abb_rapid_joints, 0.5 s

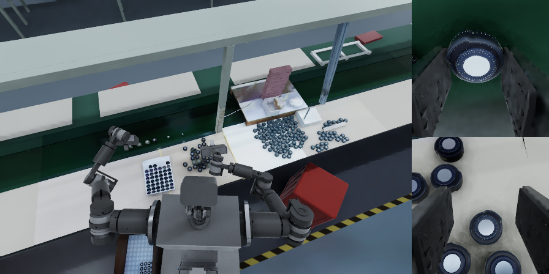R joints 150 -102 9 68 20 -76 -109, 532 -49 59, 64 11 -76, 17 -99 0, 37. L joints -129 -61 126 -76 -36 84 153, 548 502 18, 25 2 -97, -8 100 0, 29. Camera -134 -15 1278, 52 0 -86, 2 -100 1
T_ROB_R: MoveAbsJ [150.3,-101.6,8.7,67.7,20.1,-76.4,-109.2], vmax, fine, tool0;
T_ROB_R: g_MoveTo 37.3;
T_ROB_L: MoveAbsJ [-128.8,-60.9,125.9,-75.7,-36.4,83.6,153.2], vmax, fine, tool0;
T_ROB_L: g_MoveTo 29.2;

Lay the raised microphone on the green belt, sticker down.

T_ROB_R: g_MoveTo 36.7;
T_ROB_L: MoveAbsJ [-129.3,-58.9,130.4,-75.1,-39.1,80.3,151.6], vmax, fine, tool0;
T_ROB_L: g_MoveTo 42.7;
